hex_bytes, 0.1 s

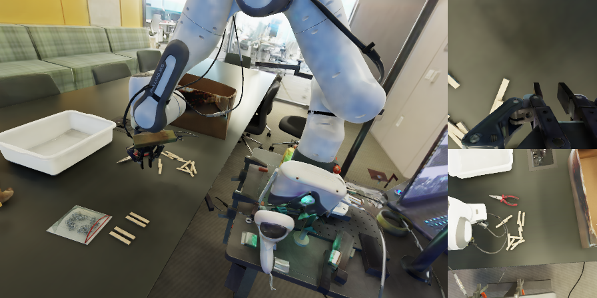R -218 528 690, 0 100 1, -84 0 -54, 24. Camera 599, 8 51 86, 99 -16 0

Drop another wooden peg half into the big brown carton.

7AC7C98047FF7FC836B9A
